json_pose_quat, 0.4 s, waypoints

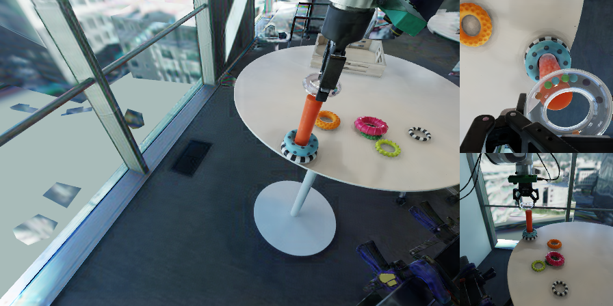R 573 120 220, 2 1 -100, -69 73 0, 84. Camera 282 515 499, 59 -32 -74, -48 -88 -1
{"arm": {"position": [0.573, 0.120, 0.220], "rotation": [0.010, -0.369, 0.929, 0.004], "gripper": 0.084}}

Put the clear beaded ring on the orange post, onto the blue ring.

{"arm": {"position": [0.583, 0.121, 0.206], "rotation": [0.000, -0.358, 0.934, -0.002], "gripper": 0.053}}
